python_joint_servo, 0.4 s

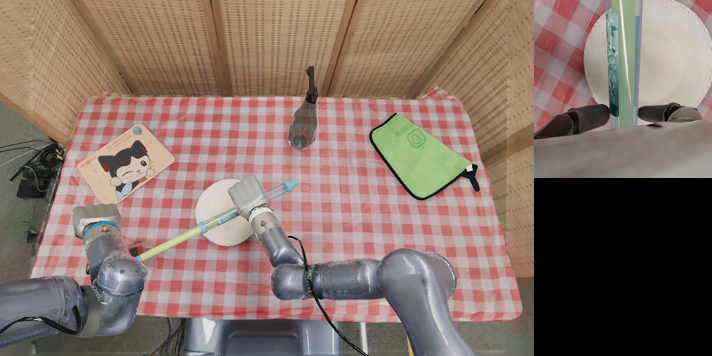R joints 94 -92 11 -86 4 53 -59, 440 50 122, -10 17 -98, 86 51 0, 25, tips -5 95 112, -20 118 142, -26 79 95, -37 81 73, -56 79 71. L joints -98 -49 1 -119 -67 67 72, 329 336 221, -31 -3 -95, 85 44 -29, 59, tips 16 83 127, 31 134 140, 29 79 81, 42 79 67, 57 78 57. Camera 242 9 874, 35 -2 -94, 1 -100 3
right.servo_j([1.639, -1.614, 0.195, -1.502, 0.067, 0.922, -1.036])
right.gripper.move(0.025)
right.move_thumb(-0.005, 0.095, 0.112)
right.move_index(-0.020, 0.118, 0.142)
right.move_middle(-0.026, 0.079, 0.095)
right.move_ring(-0.037, 0.081, 0.073)
right.move_little(-0.056, 0.079, 0.071)
left.servo_j([-1.704, -0.855, 0.023, -2.074, -1.173, 1.177, 1.262])
left.gripper.move(0.059)
left.move_thumb(0.016, 0.083, 0.127)
left.move_index(0.031, 0.134, 0.140)
left.move_middle(0.029, 0.079, 0.081)
left.move_ring(0.042, 0.079, 0.067)
left.move_little(0.057, 0.078, 0.057)

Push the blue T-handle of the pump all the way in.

right.servo_j([1.642, -1.615, 0.198, -1.497, 0.068, 0.917, -1.036])
right.gripper.move(0.000)
right.move_index(-0.020, 0.118, 0.141)
left.servo_j([-1.708, -0.859, 0.023, -2.072, -1.174, 1.182, 1.261])
left.gripper.move(0.056)
left.move_thumb(0.016, 0.082, 0.127)
